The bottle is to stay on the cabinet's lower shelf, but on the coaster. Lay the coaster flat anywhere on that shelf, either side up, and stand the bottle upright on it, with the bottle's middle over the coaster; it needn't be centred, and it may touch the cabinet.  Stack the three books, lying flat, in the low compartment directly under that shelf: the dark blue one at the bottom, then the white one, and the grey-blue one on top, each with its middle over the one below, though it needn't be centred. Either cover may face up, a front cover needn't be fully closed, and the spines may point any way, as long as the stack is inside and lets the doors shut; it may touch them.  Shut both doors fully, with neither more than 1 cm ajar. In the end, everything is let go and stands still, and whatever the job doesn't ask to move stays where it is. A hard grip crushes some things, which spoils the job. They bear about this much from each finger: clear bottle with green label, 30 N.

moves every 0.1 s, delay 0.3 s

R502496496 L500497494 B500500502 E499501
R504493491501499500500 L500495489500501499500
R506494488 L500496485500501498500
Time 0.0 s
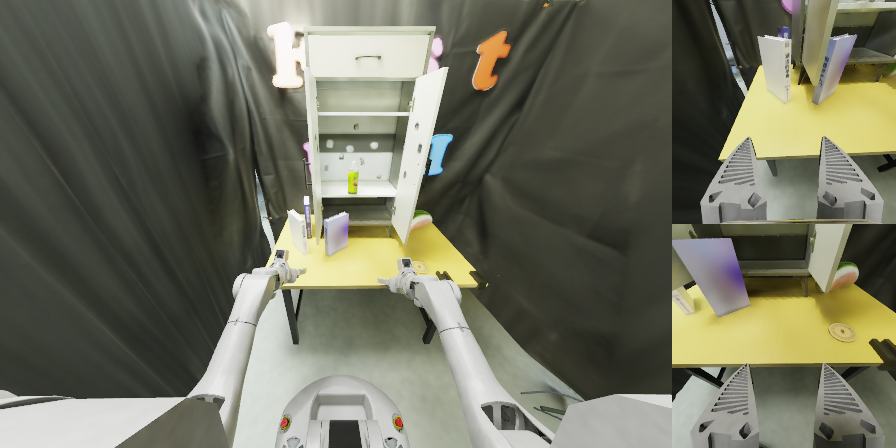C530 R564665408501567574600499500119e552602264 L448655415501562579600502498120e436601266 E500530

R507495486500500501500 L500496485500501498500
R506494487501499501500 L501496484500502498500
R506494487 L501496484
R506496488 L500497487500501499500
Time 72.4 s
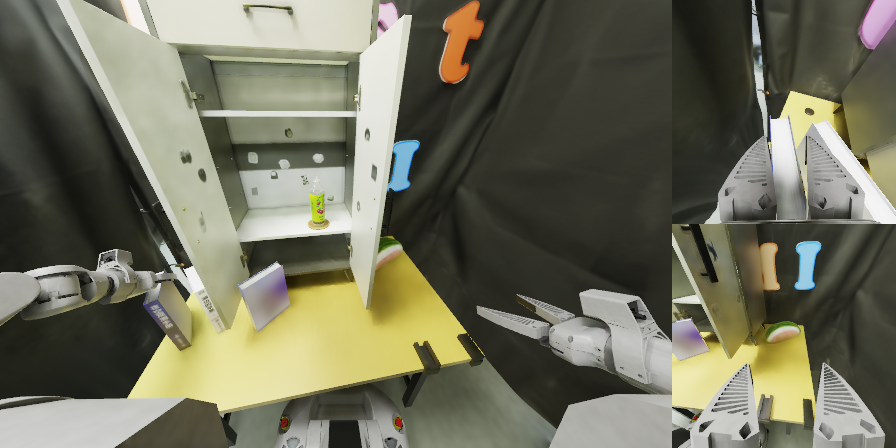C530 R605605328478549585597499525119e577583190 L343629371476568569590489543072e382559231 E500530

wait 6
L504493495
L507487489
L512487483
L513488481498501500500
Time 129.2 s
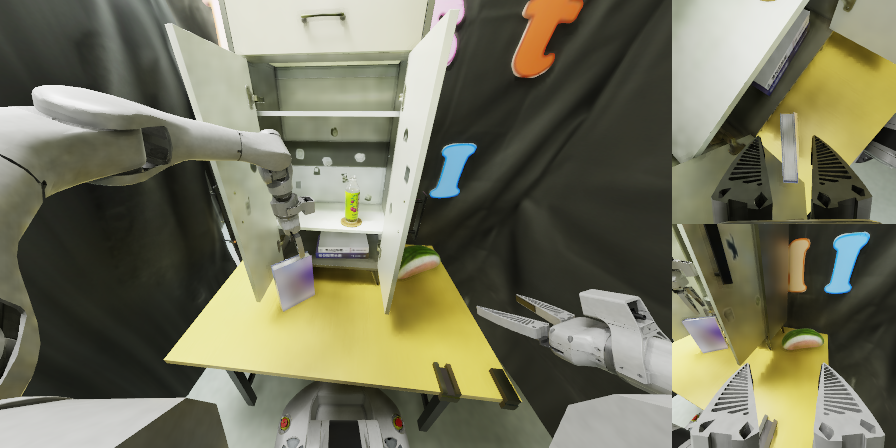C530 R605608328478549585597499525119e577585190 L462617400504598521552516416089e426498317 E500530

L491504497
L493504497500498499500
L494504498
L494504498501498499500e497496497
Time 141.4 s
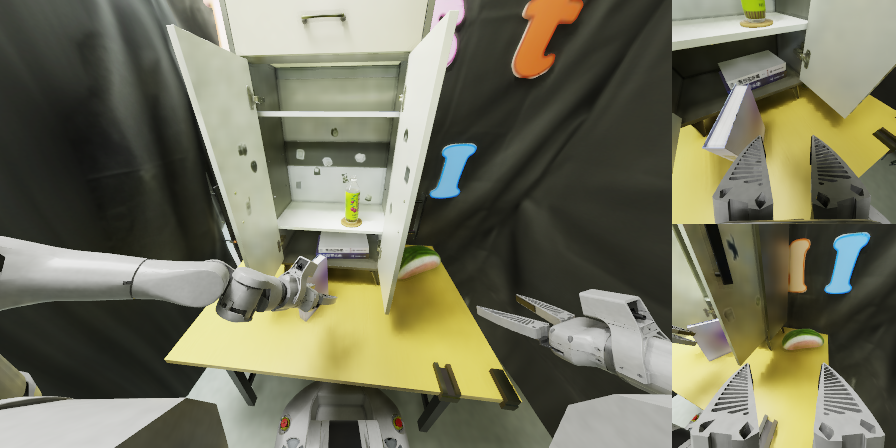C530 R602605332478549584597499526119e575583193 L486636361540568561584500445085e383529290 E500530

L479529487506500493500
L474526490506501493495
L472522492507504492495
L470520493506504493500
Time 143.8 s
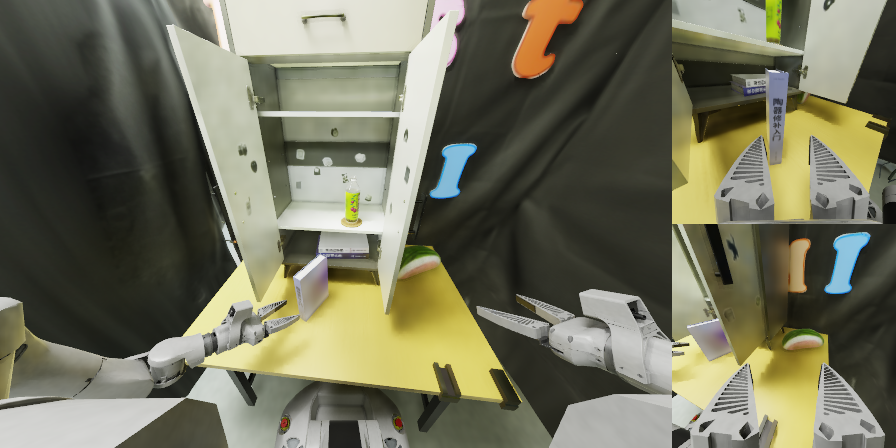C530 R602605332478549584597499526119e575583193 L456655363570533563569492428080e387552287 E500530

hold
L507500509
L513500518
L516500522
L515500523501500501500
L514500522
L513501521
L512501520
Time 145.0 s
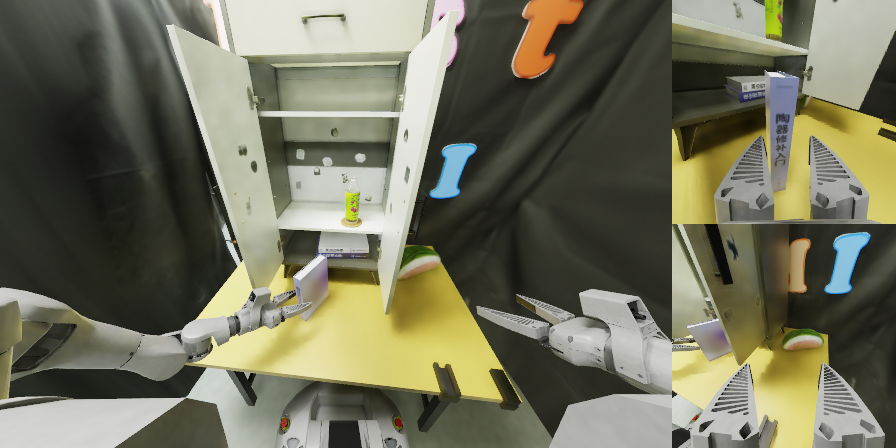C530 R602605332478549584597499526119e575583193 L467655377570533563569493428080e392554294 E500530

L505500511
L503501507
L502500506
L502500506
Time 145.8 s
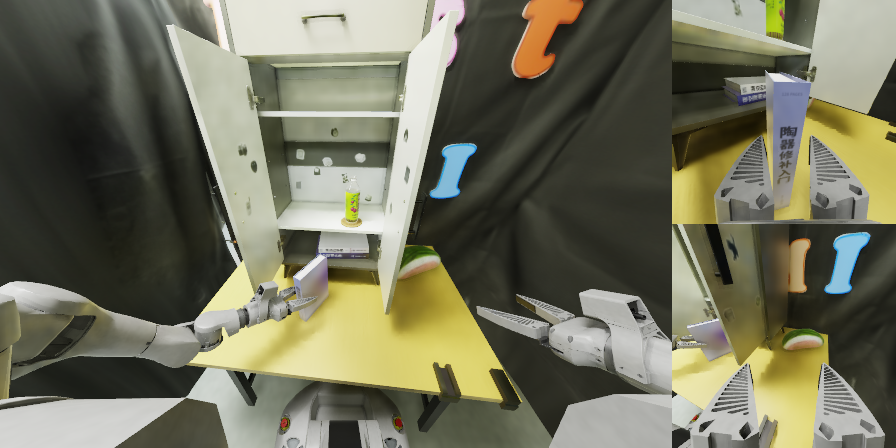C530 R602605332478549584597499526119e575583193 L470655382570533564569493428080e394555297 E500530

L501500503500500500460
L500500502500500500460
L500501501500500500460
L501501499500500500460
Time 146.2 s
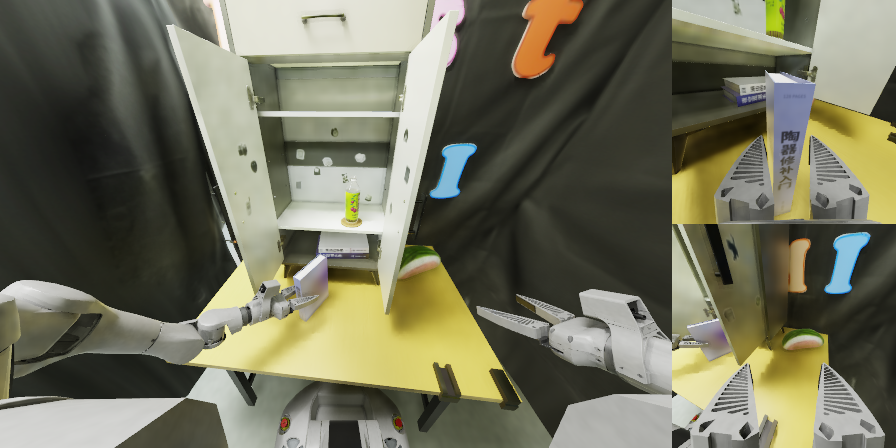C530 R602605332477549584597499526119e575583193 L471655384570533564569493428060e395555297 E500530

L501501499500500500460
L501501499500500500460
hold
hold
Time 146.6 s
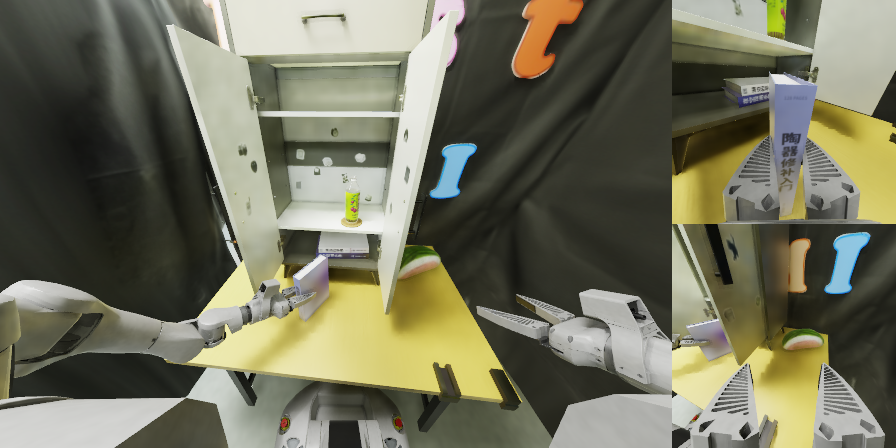C530 R602605332477549584597499526119e575583193 L471655384570533564569493428051e395555298 E500530

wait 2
L501495499
L501490499
L500485500500499500490
L499482504
L504483505498496494490
L510486505495493488490
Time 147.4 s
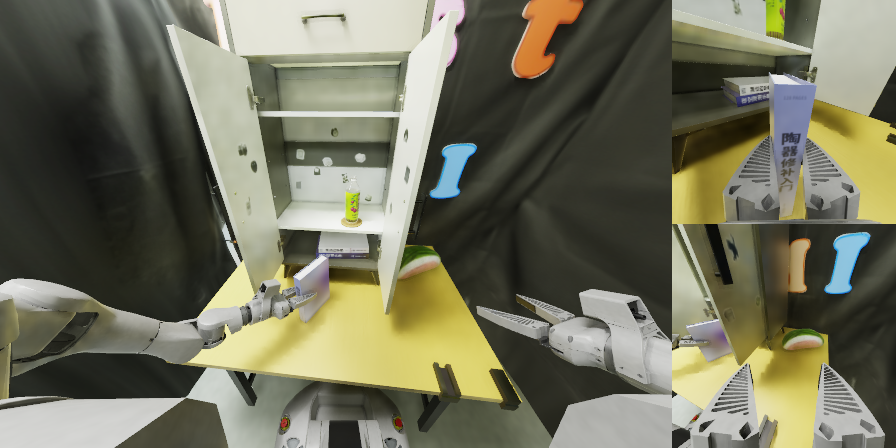C530 R602605332477549584597499526119e575583193 L471654383569534564569492429051e394554297 E500530

L514490502493491485490
L517492499493492484490
L517493499493493484490
L516494499494493484490
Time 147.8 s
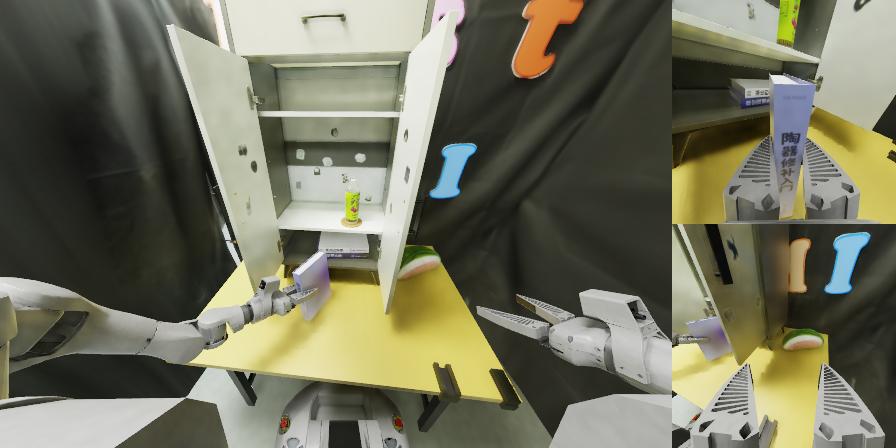C530 R602605332477549584597499526119e575583193 L473650384567531567574481435051e393553296 E500530

L516492498495492483490
L516491498495492483490
L516490498496493482490
L516488498497494482490e507522490
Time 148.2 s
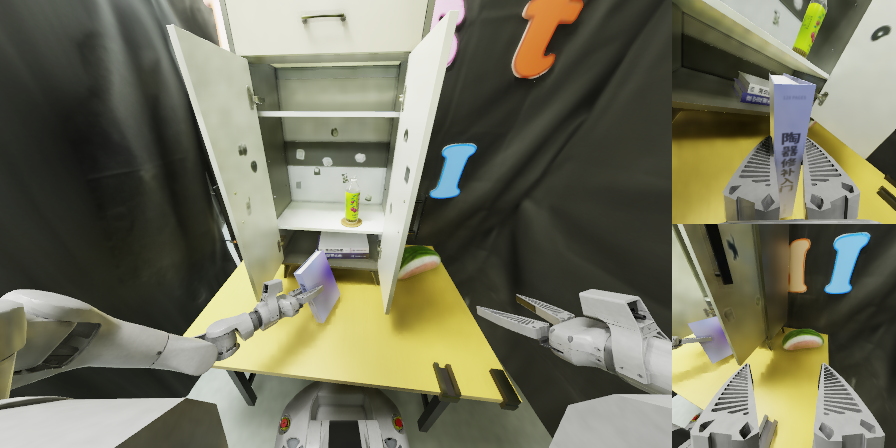C530 R602605332477549584597499526119e575583193 L479649384564522573573456449051e395559295 E500530

L515486498497494482490e506521489
L513489495496494482490
L515485496497494482490
L515479500498494482490
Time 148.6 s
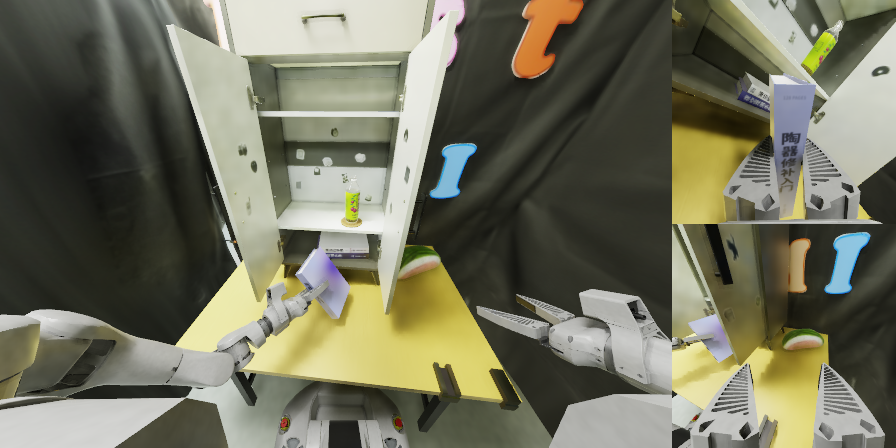C530 R602605332477549584597499526119e575583193 L484644384562512578566438458051e398566293 E500530

L514478502498495482490
L513477503498496482490
L513477505498496482490
L515479506497496482490
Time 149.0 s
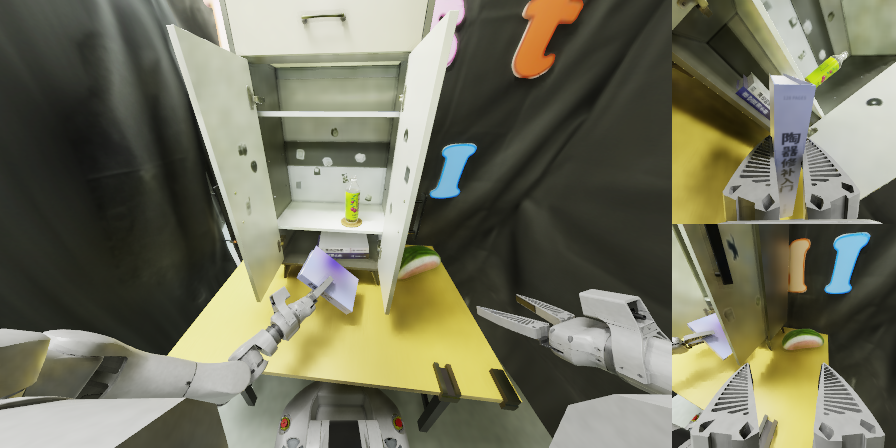C530 R602605332477549584597499526119e575583193 L488639384556502583551421467051e401572290 E500530

L515479512497496481490
L515479517497496481490
L512485516498498486490
L509490512499499492490e507507498
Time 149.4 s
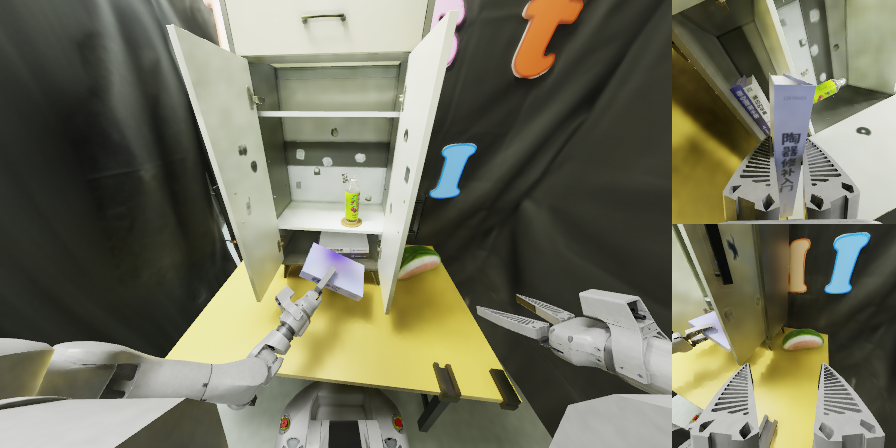C530 R602605332477549584597499526119e575583193 L493631389548491588528407475051e405577289 E500530

L506492511499499495490e505505498
L505495507499500496490
L505495506500500496490
L502493507501499497490
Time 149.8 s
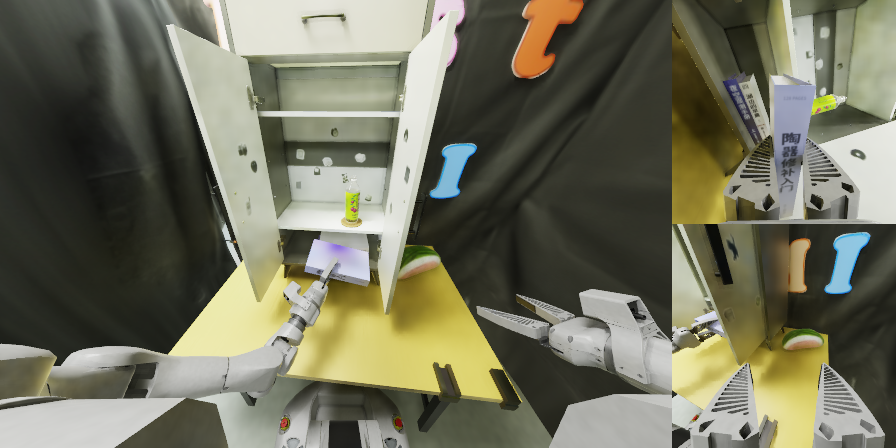C530 R602605331477549584597499526119e575583193 L496627394543488589516404479051e409579289 E500530

L503493506501500497490
L502493506500500497490
L502493506501499497490
L502492506501499497490
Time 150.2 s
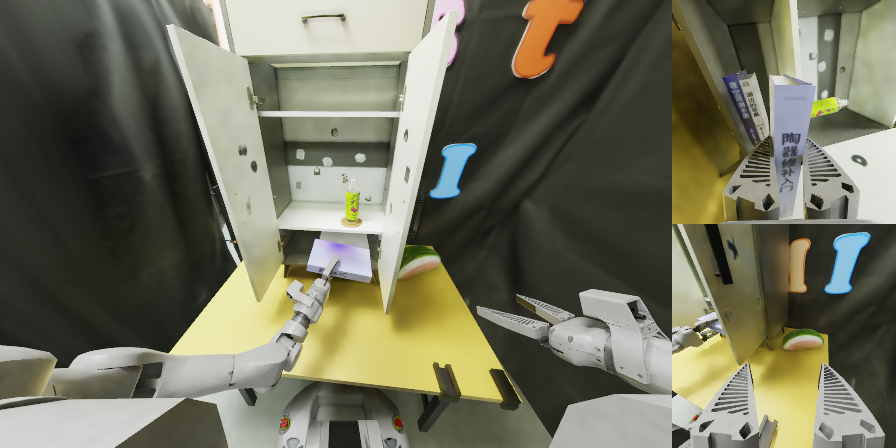C530 R602605331477549584597499526119e575583193 L497626397542487590511402481051e410581289 E500530

L502493504
L501494502
L500495501
L500495501
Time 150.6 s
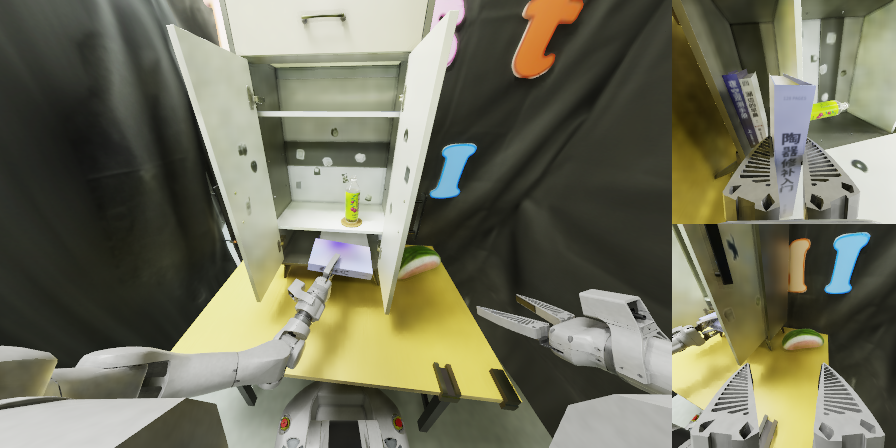C530 R602605331477549584597499526119e575583193 L498626398541487590509402482051e411581289 E500530

L500495502
L500496501
L500497501
L500498501
L500498501
hold
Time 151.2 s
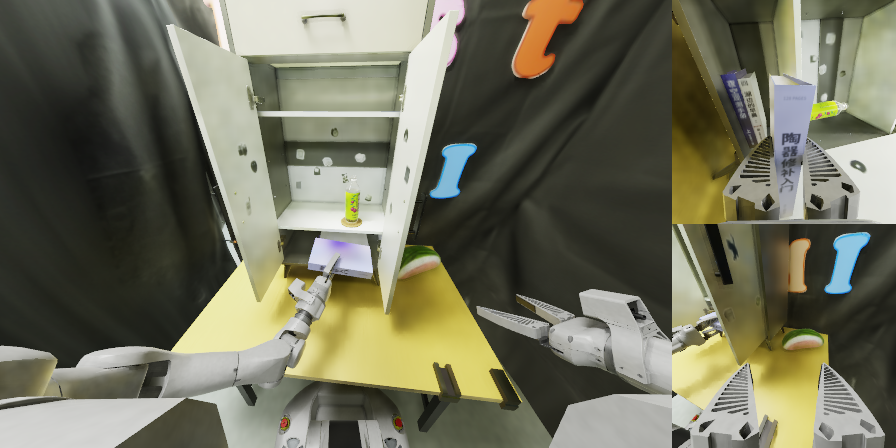C530 R602605331477549584597499526119e575583193 L498625399540486590508402481051e412581290 E500530

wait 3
L500498509499500497490
L500497518498499495490
L502497528497498493490
L506497533496497492490
L506497523497498495490
L507499523498499497490
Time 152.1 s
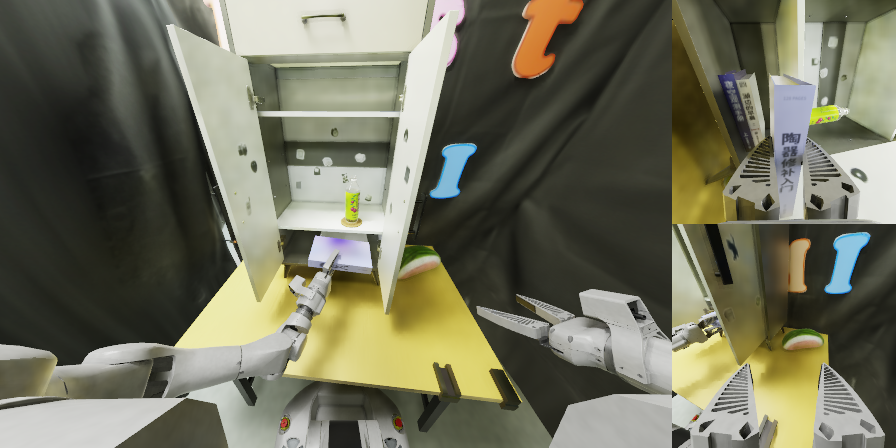C530 R602605331477549584597499526119e575583193 L497624404539485591503402483051e413581291 E500530

L506503531497499496490
L506501528497499497490e516501508
L507501526498500498490e516501507
L507505528498500498490
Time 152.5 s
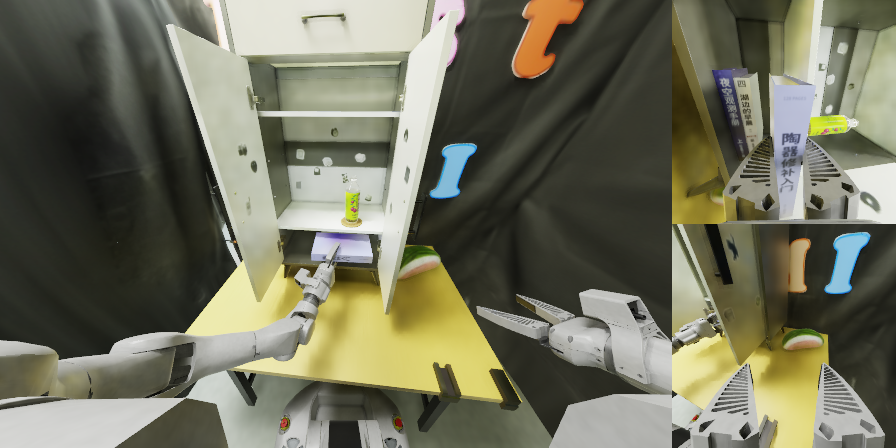C530 R602605331477549584597499526119e575583193 L499623417534486593496401487051e420581296 E500530

L506507529
L504501529498500500490
L503500526
L502501525498500500490
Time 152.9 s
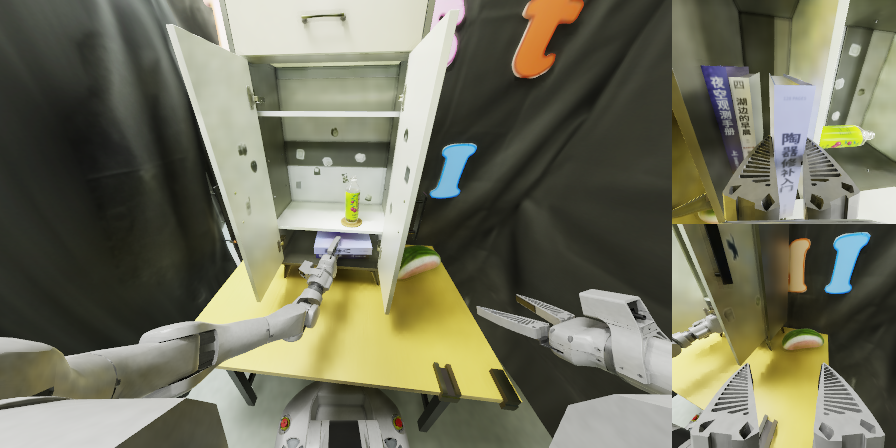C530 R605608328478549585597499525119e577585190 L505626426535488593494401489051e431582299 E500530

L502502524497500499490
L502501523497500499490
L502501520497500500490
L502502519496500500490
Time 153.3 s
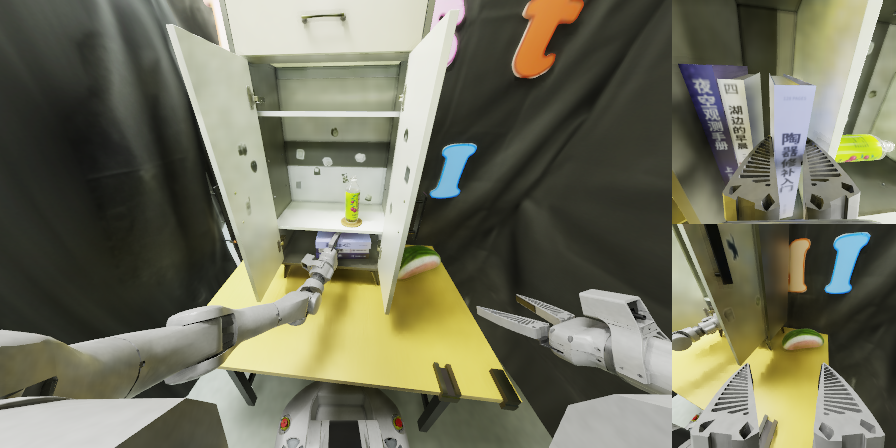C530 R605608328478549585597499525119e577585190 L506627436535490593494401492051e438579304 E500530

L502503517496500500490
L502503515496500500490
L502503513496500500490
L501503511496500499490
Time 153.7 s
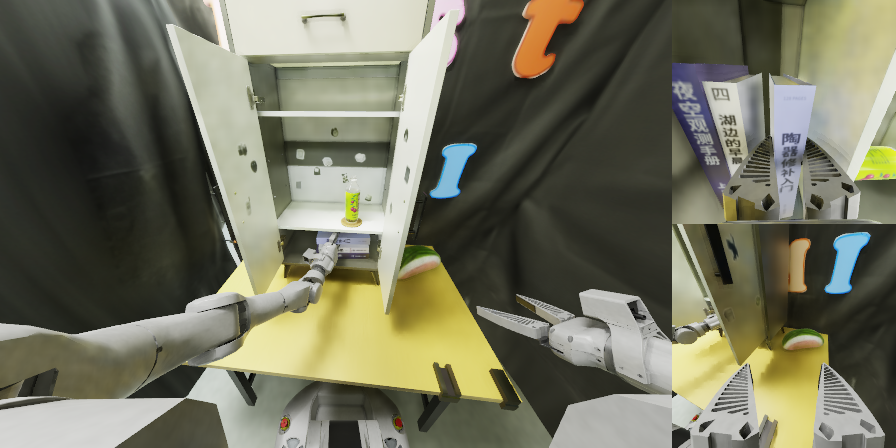C530 R605608328478549585597499525119e577585190 L506627443535494594494400495051e444575308 E500530

L501504506493500499509
L501506502490500500500
L497505499490500500514e469505493
L493508498490499501512e475505493
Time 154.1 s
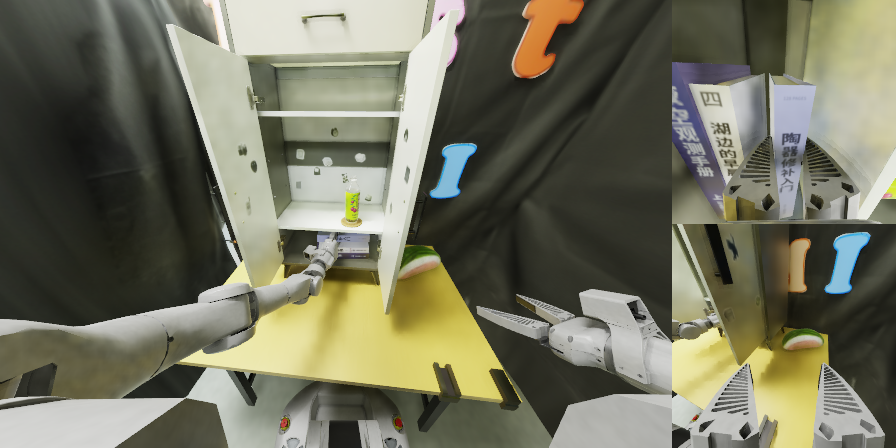C530 R605608328478549585597499525119e577585190 L507629448535501594494400503051e445573310 E500530

L496511489493499501506
L497508483
L497508480
L497508480
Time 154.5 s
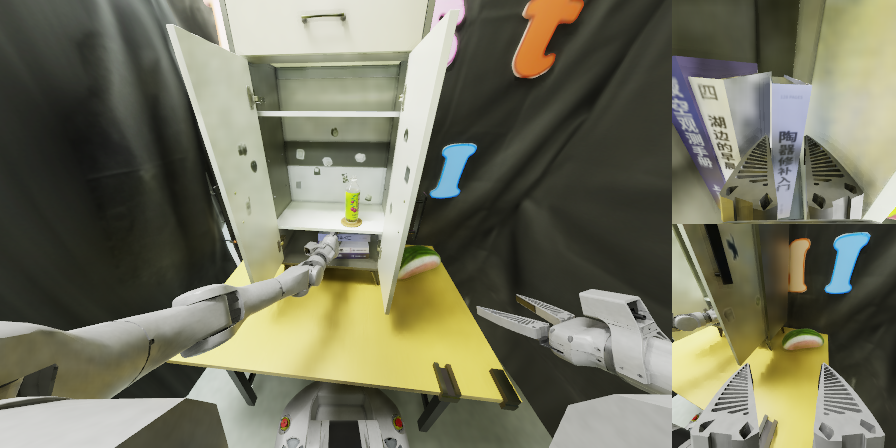C530 R605608328478549585597499525119e577585190 L507629447535511593494401514062e436574308 E500530

L496508480
L497508479
L497508479
L497509481
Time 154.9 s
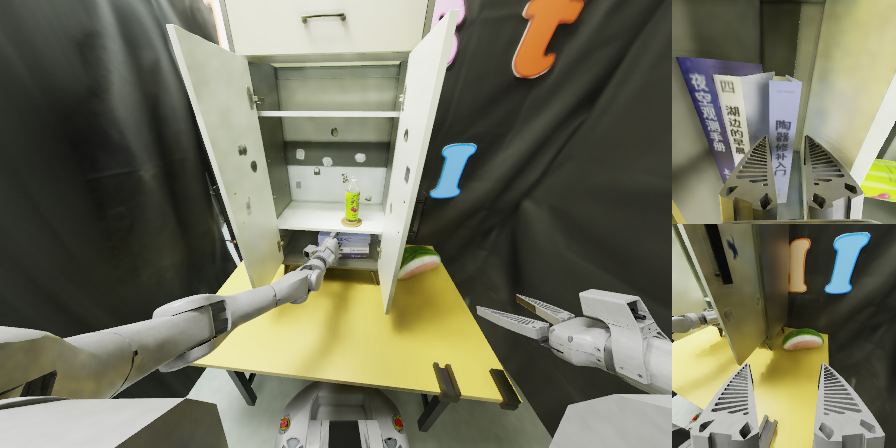C530 R605608328478549585597499525119e577585190 L507629440535511593494401514063e430576304 E500530

L497509484
L497508490
L498507491e496507491
L498507491e496507491
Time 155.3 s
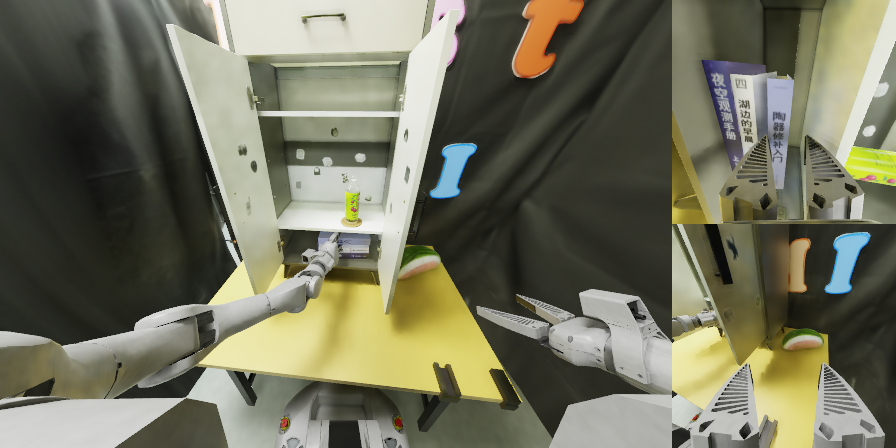C530 R605608328478549585597499525119e577585190 L506629434535511593494401514063e425578301 E500530

L500511489
L499509490
L498508491
L498509491
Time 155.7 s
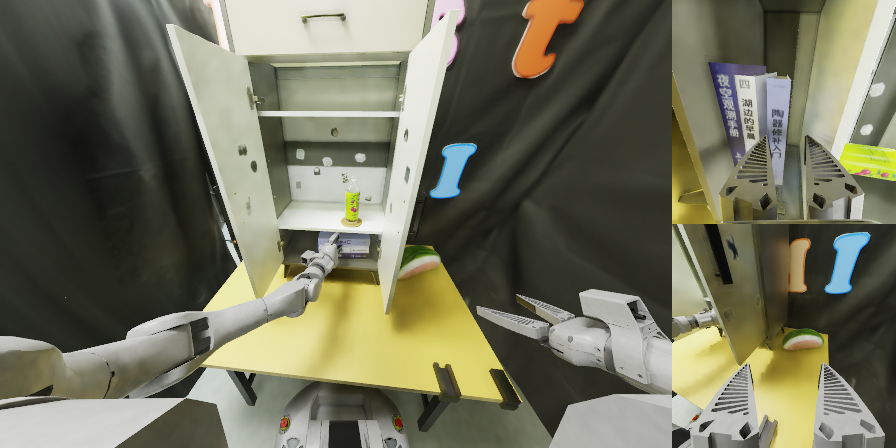C530 R605608328478549585597499525119e577585190 L506628432535511593494401514063e424580299 E500530

L498510491
L498510493
L498510495
L498510496
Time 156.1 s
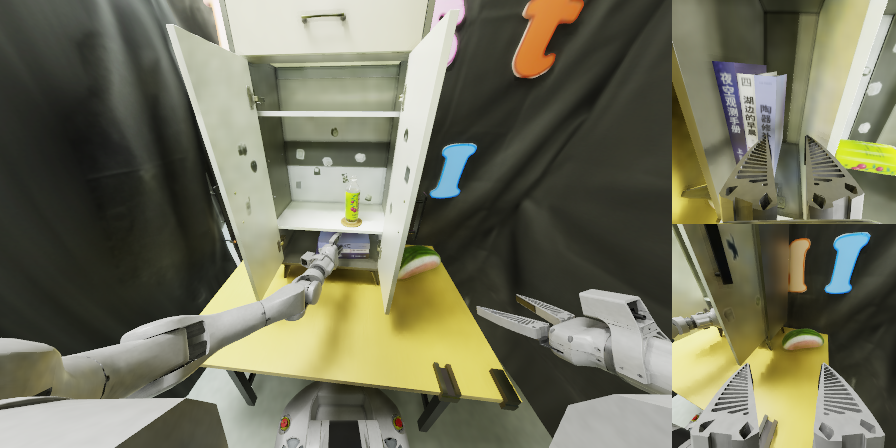C530 R605608328478549585597499525119e577585190 L506628429535510593493401513063e423580297 E500530

L498510497
L499510497
L499507498
L500505498
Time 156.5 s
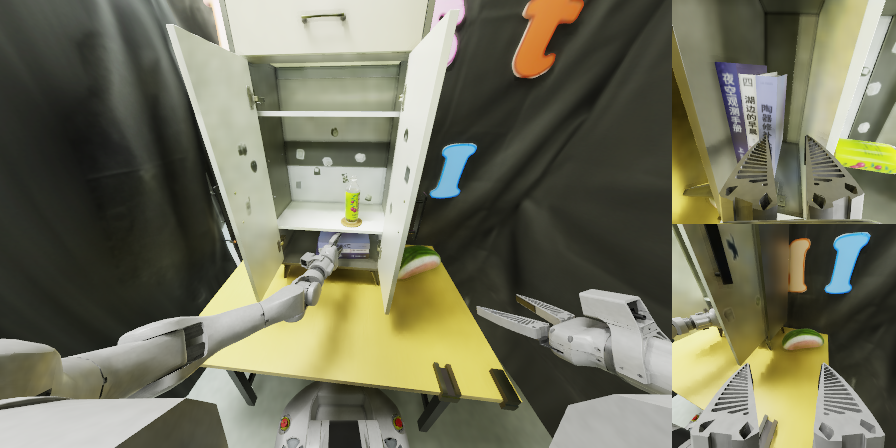C530 R605608328478549585597499525119e577585190 L506629429535511593494401514063e422581297 E500530

L500504499
L500502499
hold
hold
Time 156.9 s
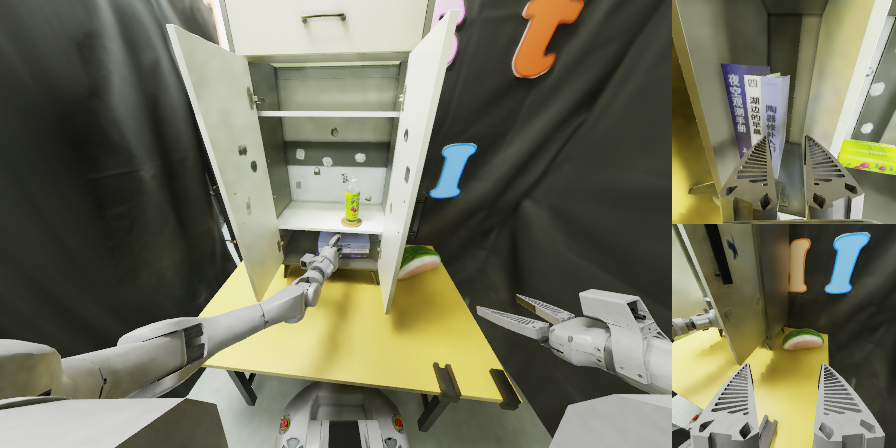C530 R605608328478549585597499525119e577585190 L506630428534512593494401515063e422581297 E500530

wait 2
R496500504500499501500 L496501496502500502500
R492500509 L493502491503500504500
R488500512501499501500 L491501489503500505500
R488499512502498501500 L490500489503500506500
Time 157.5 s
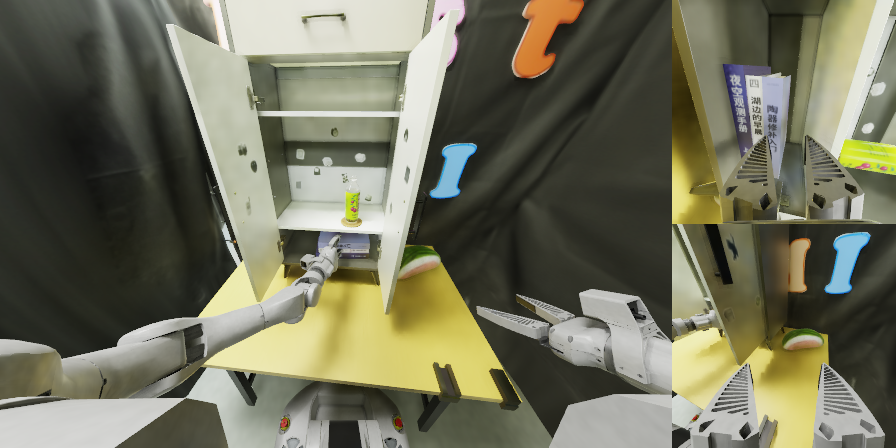C530 R605608328478549585597499525119e577585191 L506631428534512593495401515063e422581296 E500530

R489499512 L490500490503499506500
R490499512 L490501490503499505500
R493499509501499500500 L493501492502500503500
R493500509501499500492 L493501492502500504500
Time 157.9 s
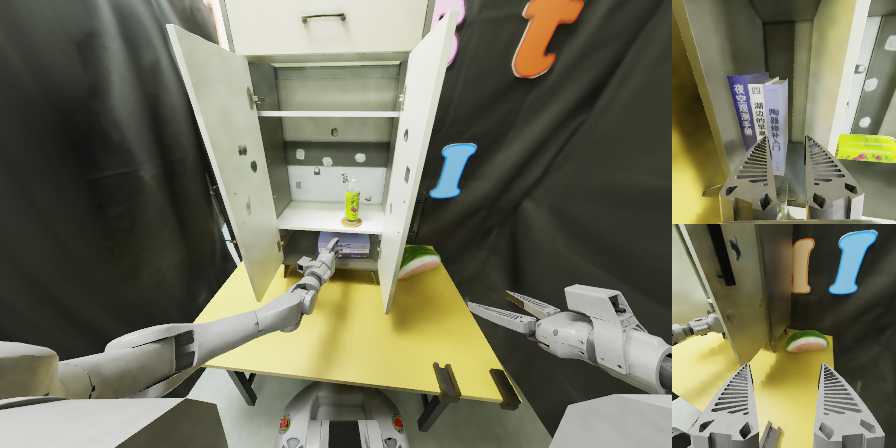C530 R601608333476547585596501527119e578587193 L502631423533511594503401510063e419581294 E500530

R491500511502499500492 L493499491503500505500
R490499512502498500500 L493500491503500505500
R490498512 L492501491503500505500
R490498513502499500500 L492500490504500505500
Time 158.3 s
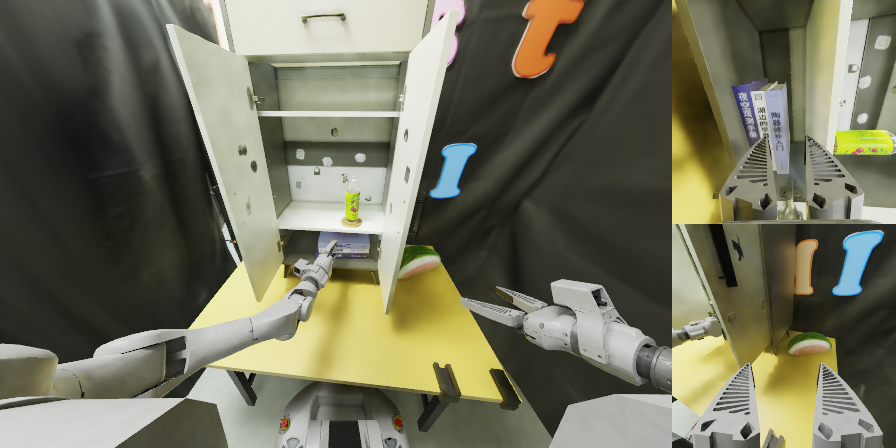C530 R598608336475547585596501528112e578588195 L499632420533510594508401508063e417582292 E500530

R490499512 L492500490504500505500
R494499509501499500500 L495499493502500504500
R494499508501499500477 L494498493503500504500
R492500508501499501477 L492499490503501505500e493502491
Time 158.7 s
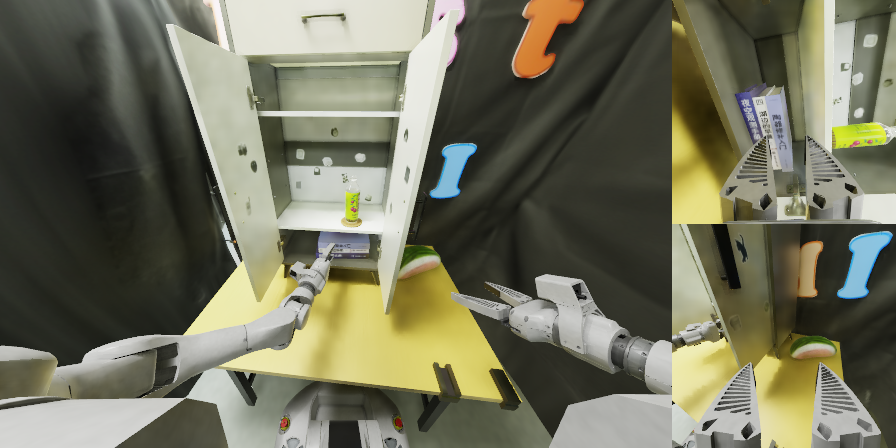C530 R594608340473545585595501530110e579590197 L497633416532508594515401504063e415582290 E500530

R492500509501499501491 L491500488503501506500
R493500510 L491501487503501505500
R493500510501499500500 L490501488504501505500
R493499508 L491500490503501505500
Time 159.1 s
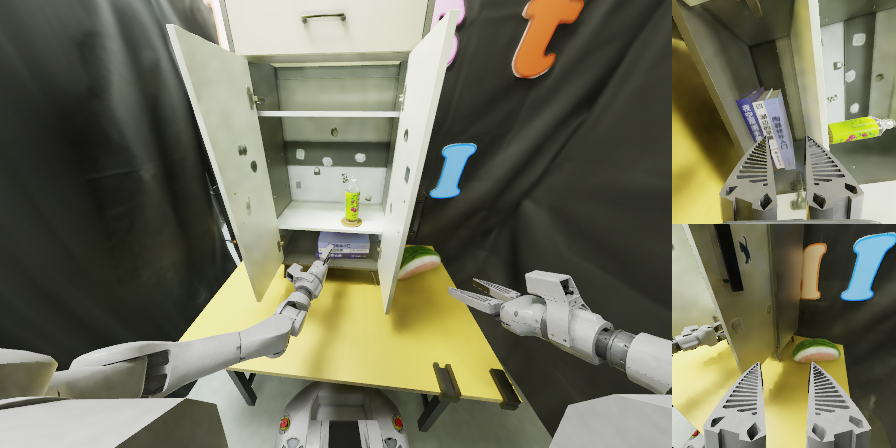C530 R590608344471543585595501532085e579591199 L494632412532507594523403499063e412582288 E500530

R494499507501499500477 L492499490503501505500
R494499507501499500477 L491498489503501505500
R495500507501500500491 L490499489503502505500
R495500507 L490499489503502504500
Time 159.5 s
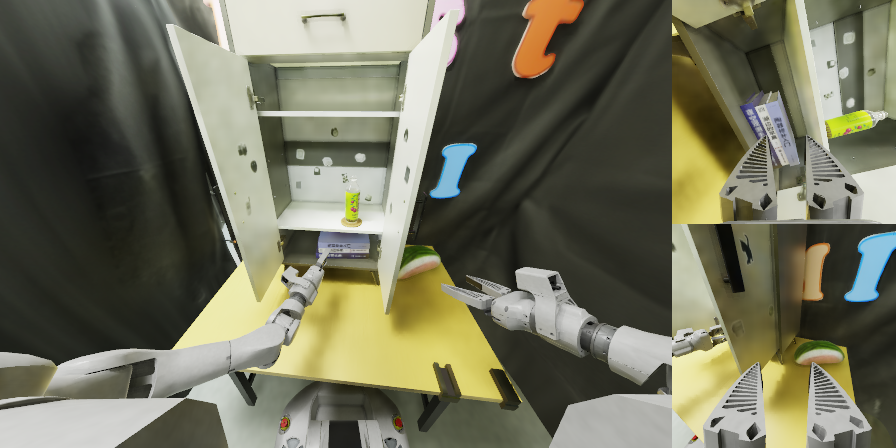C530 R588608346470542585594501533078e579593201 L490633408533505594529404495063e409582285 E500530

R495499507501500500500 L491498488504502504500
R494499506 L491498488504502505500
R496500505501499500500 L493499492502501504500
R496500505501499500477 L493498492502501503500
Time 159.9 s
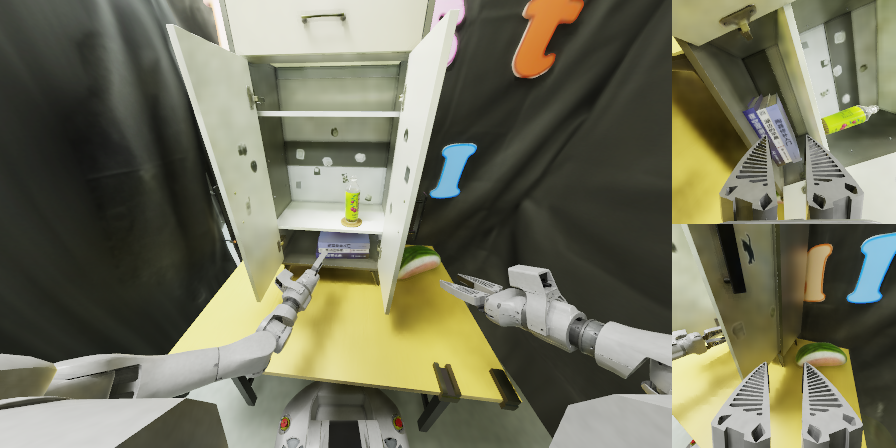C530 R585608349469541586594501533061e579593203 L486633403535503594536407490063e406580283 E500530

R495499506501499500477 L492498490503502503500
R494498506501499500491 L490498488503503503500
R495499506 L490499488502503504500
R494500506 L492499488502503504500
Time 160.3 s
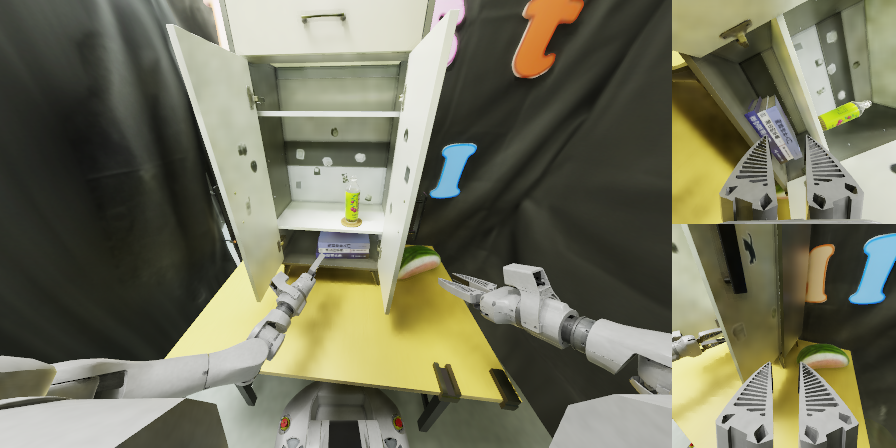C530 R584608350468541586594501534041e579594204 L484633400536502593540409487063e403579281 E500530

R494500506501500500500 L492499488503503504500e492497489
R496499505 L495499491502502502500e494499491
R496499506502500500477 L494502490501502502500
R494500507501499500477 L493499489502502503500
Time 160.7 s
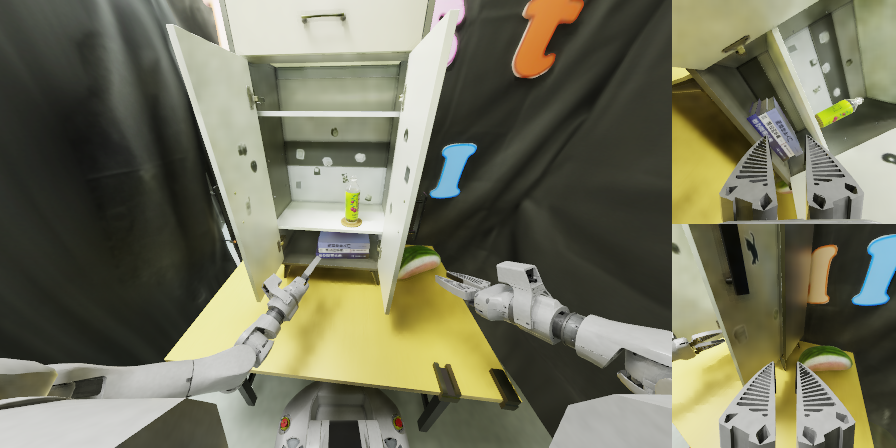C530 R581608352468540586594501535036e579595205 L479632395539501592544412482063e399577279 E500530

R493499507501499500491 L491499488502503503500
R493499507 L491498488503503503500
R493500507501500501500 L491499488502503503500
R493500507 L491499488502502503500
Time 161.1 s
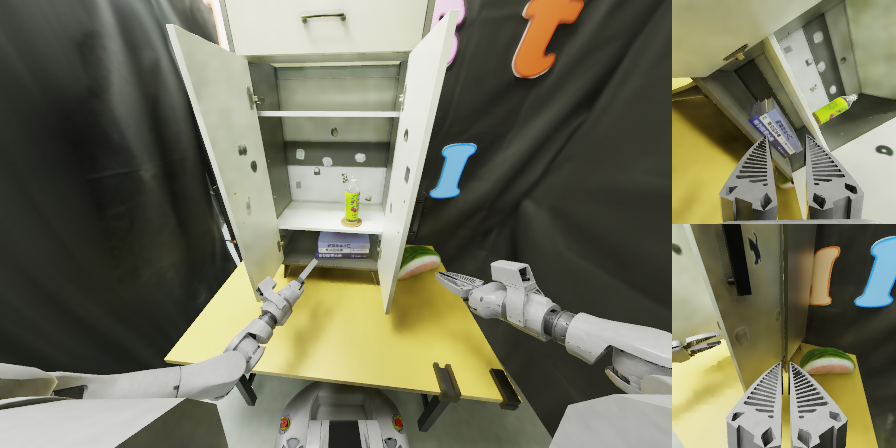C530 R579608354467539586593501536011e579595206 L476632391541500591547414479063e396575276 E500530

R495499506 L494499491502502502500
R493499507502499500489 L494498492502502502489
R490500508502499500489 L491498491502502502489
R489499509 L490498489502502502500
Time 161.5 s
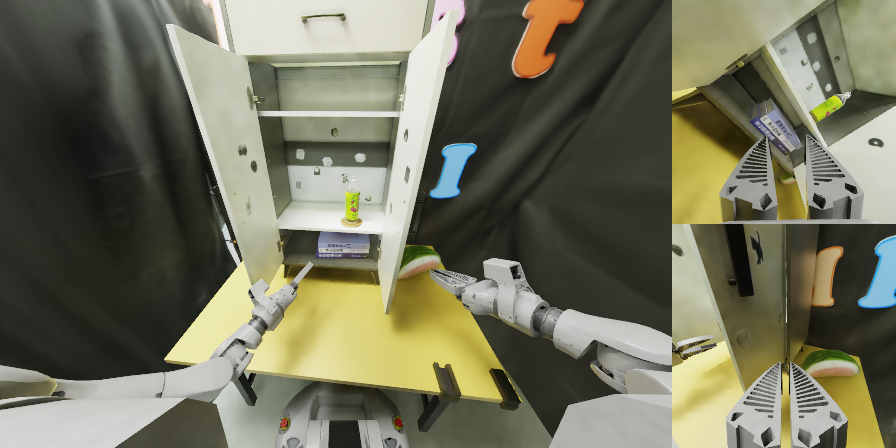C530 R576608357466538586593501536012e578596208 L472631387544499590549417475063e393572273 E500530

R488498509 L491499488502502502500
R488499509502499500500 L490498489502502503500
R488499509 L490498489502503503500
R492499507 L493498492502502502500
